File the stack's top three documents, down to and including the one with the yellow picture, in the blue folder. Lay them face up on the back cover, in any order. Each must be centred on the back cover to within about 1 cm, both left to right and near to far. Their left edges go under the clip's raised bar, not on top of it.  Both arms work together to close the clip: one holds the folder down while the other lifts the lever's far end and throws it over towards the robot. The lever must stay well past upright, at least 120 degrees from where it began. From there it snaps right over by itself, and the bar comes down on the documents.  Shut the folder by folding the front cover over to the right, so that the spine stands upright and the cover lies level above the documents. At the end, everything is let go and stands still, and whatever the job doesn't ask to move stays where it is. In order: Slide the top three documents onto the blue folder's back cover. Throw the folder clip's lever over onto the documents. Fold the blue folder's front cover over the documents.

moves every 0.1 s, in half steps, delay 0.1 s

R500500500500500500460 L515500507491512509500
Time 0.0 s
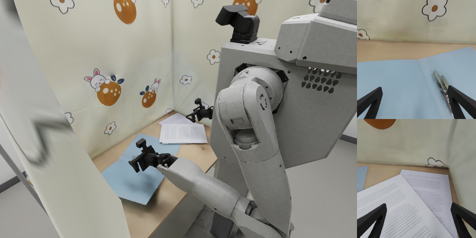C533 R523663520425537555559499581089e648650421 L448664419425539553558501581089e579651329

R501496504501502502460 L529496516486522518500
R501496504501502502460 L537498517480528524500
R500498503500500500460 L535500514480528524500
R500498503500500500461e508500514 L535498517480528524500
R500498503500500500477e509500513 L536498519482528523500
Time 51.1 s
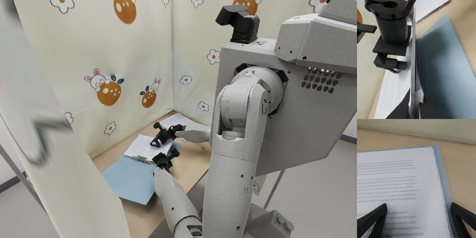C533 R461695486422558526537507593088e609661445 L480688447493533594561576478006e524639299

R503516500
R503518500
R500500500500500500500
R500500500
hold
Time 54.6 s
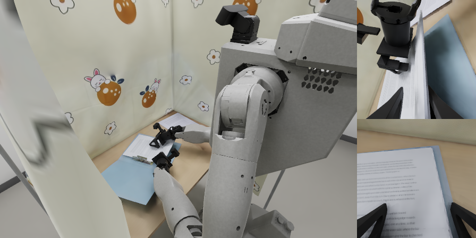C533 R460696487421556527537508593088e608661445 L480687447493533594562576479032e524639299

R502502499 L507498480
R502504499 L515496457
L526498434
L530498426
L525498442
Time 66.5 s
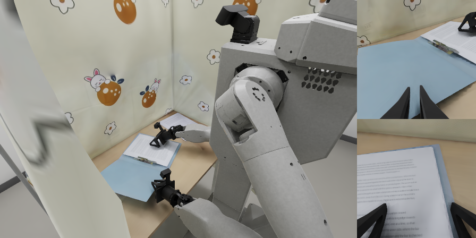C533 R461697488421555525537512592088e609661447 L473678390431526568573520566011e575618279

R499504496 L510508453521478475500
R501506494 L510526449516484481494e551490515
R501506494 L509540444509492489500e542494514
R501504494e503500508 L504538455505494494500
R501504494e503500508 L506544454502496496500
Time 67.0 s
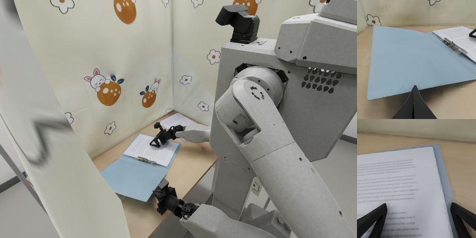C533 R461697488421555525537512592088e609661447 L474683378427528562565500576000e585615281

R500504493 L502546452
R500506493 L497550445
R500506493 L500540463
R500504493 L478516506e507530530
R500504493 L453498541e496552542
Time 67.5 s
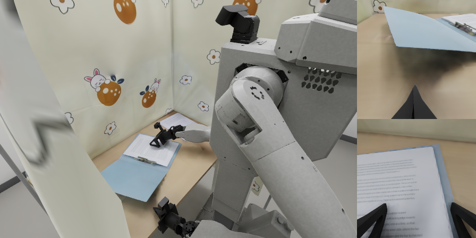C533 R461697488421555525537512592088e609661448 L475694368427530561564500577000e587616283

R500506493 L454494539
R500506493 L452488540
R500504493 L451492541
R500504493 L464464539e495528524
R500506493 L480430534e516510518
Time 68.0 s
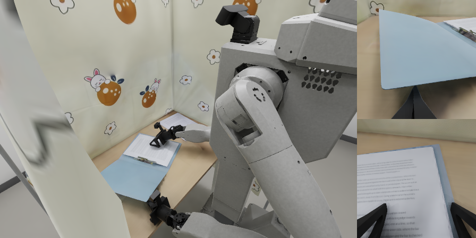C533 R461697488421555525537512592088e609661448 L464692376426529561564499577000e585624289

R500504493 L502432523
R500504493 L512444526
R500506493 L515444534
R500506493 L513446535e532504524
R500504493 L515440544e535510534
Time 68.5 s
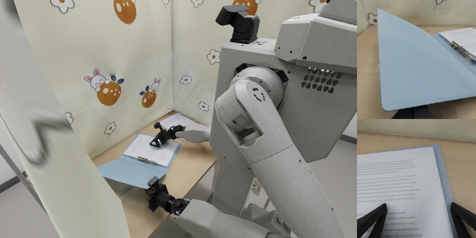C533 R461697488421555525537512592088e609661448 L464678383427529561564500577000e588624291

R500504493 L518446549
R500504493 L513450548
R500504493 L513452555
R500504493 L514456559e514520537
R500504493 L514458557e517522540
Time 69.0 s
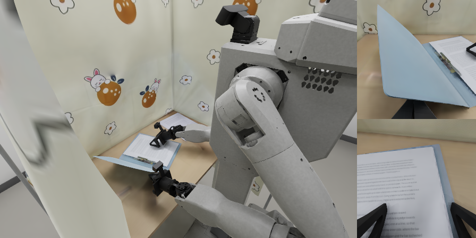C533 R461697488421555525537512592088e609661448 L469667394426530561564501577000e593626297

R500506493 L515464561503504500500
R500504493 L518470566503508500500
R500504493 L516472563501510502500
R500506493 L514478564501510502500
R498504494 L518484569501510502500
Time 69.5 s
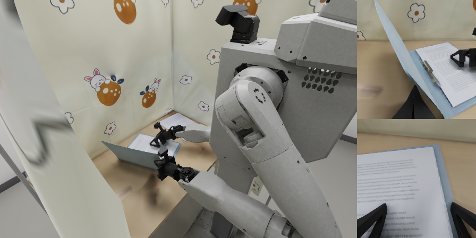C533 R461697488421555525537512592088e609661448 L474661409429529564567499574000e594631303

R500504493 L517488564503510500500
R500506493 L516490563500510500500
R500504493 L518492569496510498500
R500504493 L518492566498510497500
R500504493 L517492567496510495500
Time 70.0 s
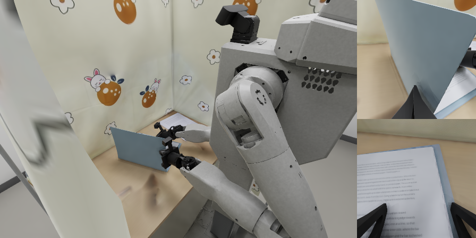C533 R461697488421555525537512592088e609661448 L479660425435532570573500568000e589637308

R500506493 L518494566494512495500
R500506493 L516492563494510495500
R500504493 L507492540499506498500
R500488493 L499494516
R500476493 L496496505
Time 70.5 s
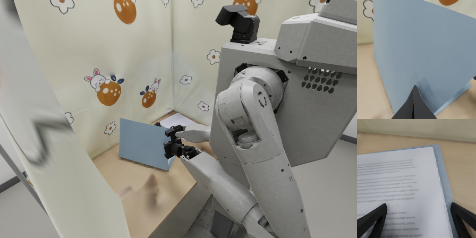C533 R461697488421556525537512592088e609661448 L484659437442538572578500562000e584643313

R498468494 L500496503
R493464498 L500496503
R488460501500500507500
R488458504501502509500
R488456504501502509500
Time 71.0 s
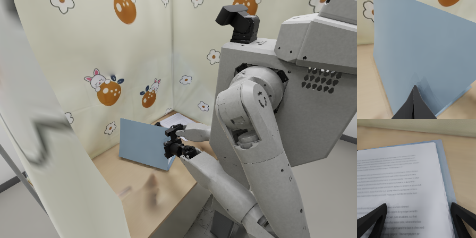C533 R463696486423559523537512592088e610661447 L484659437442537573578500562000e584643313

R488458504500500507500 Le491500494
R485458503500500507500 Le490500493
R485460503501502509500
R485464506501502509500
R485468506501500509500
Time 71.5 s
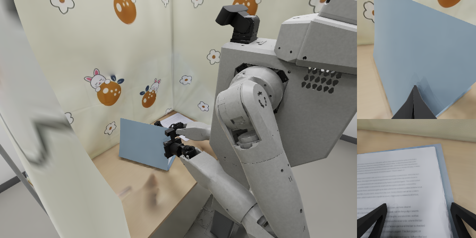C533 R463693486423559523537512592088e610661447 L483659438442537573578499563000e583643313

R486472505501500509500
R486470505501502509500
R486470505501502509500
R488478504
R494488505
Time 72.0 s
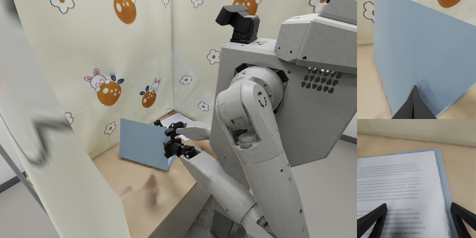C533 R462691486422558523537512592088e610661447 L483659438442537573578499563000e583643313

R497494502
hold
R501496502e502500499
R508494507e506500495
R519490516500504503500e515500489
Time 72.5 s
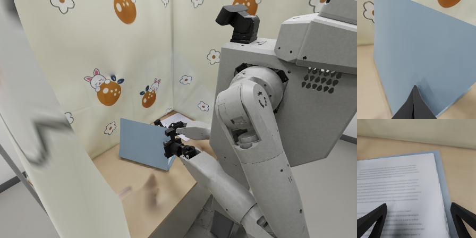C533 R462690487421557524537512592088e610661447 L483659438442537573578499563000e583643313

R531486522501506504500e524500482
R545488521501508504500e536498474
R553486526500508507500e544498468
R562480534503510508500e547496466
R573478539505510506500e552494462
